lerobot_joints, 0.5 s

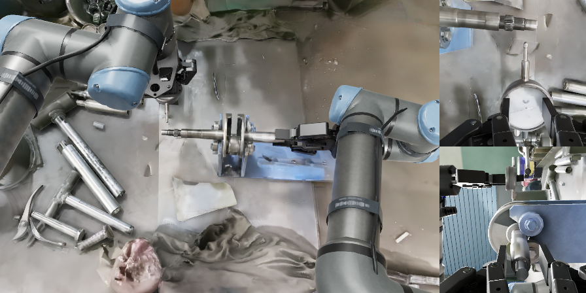R joints -83 -142 -60 -157 167 -89, 617 -40 191, -35 94 -1, 0 -1 -100, 35. L joints -80 -106 -87 -77 90 162, 611 215 226, -1 0 -100, -45 89 0, 35. Camera 288 -41 1048, 29 12 -95, 40 -92 1
{"right_j1.pos": -82.6, "right_j2.pos": -141.6, "right_j3.pos": -60.1, "right_j4.pos": -156.7, "right_j5.pos": 166.8, "right_j6.pos": -88.9, "right_grip.pos": 40, "left_j1.pos": -80.2, "left_j2.pos": -105.6, "left_j3.pos": -87.5, "left_j4.pos": -77.2, "left_j5.pos": 89.6, "left_j6.pos": 161.9, "left_grip.pos": 40}

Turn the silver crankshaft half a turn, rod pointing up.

{"right_j1.pos": -82.3, "right_j2.pos": -141.1, "right_j3.pos": -60.5, "right_j4.pos": -156.6, "right_j5.pos": 167.1, "right_j6.pos": -88.9, "right_grip.pos": 40, "left_j1.pos": -80.2, "left_j2.pos": -105.7, "left_j3.pos": -87.7, "left_j4.pos": -77.0, "left_j5.pos": 89.6, "left_j6.pos": 162.0, "left_grip.pos": 40}
